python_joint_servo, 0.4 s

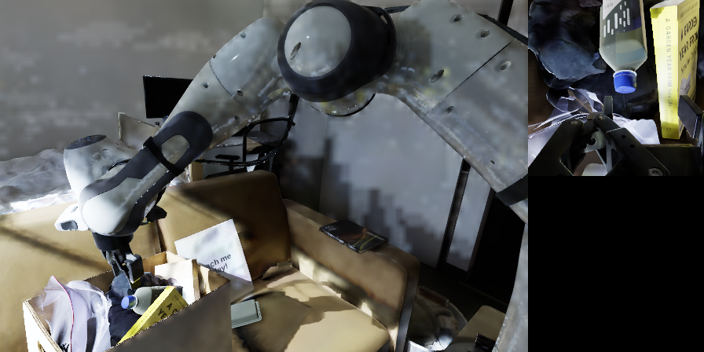R joints 18 50 14 -83 -29 133 -59, 657 334 23, 15 -13 -98, -95 -30 -11, 63. Camera 16 427 445, 76 -59 -28, -61 -79 2
arm.servo_j([0.317, 0.879, 0.252, -1.448, -0.508, 2.320, -1.026])
arm.gripper.move(0.063)

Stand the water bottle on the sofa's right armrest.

arm.servo_j([0.321, 0.892, 0.249, -1.427, -0.518, 2.322, -1.031])
arm.gripper.move(0.064)
